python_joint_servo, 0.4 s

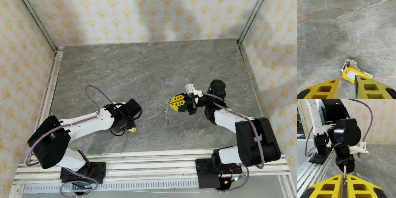R joints 9 78 26 50 -87 -1, 216 -99 218, -11 99 0, 99 11 -3, 3. L joints -47 85 47 -40 -11 -63, 200 114 47, 27 -3 -96, 23 -97 9, 15. Camera -170 -3 975, 48 0 -88, -3 -100 -2
right.servo_j([0.165, 1.365, 0.450, 0.880, -1.518, -0.015])
right.gripper.move(0.003)
left.servo_j([-0.819, 1.484, 0.822, -0.701, -0.185, -1.094])
left.gripper.move(0.015)

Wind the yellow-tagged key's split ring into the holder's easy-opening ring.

right.gripper.move(0.000)
left.servo_j([-0.807, 1.530, 0.816, -0.667, -0.180, -1.082])
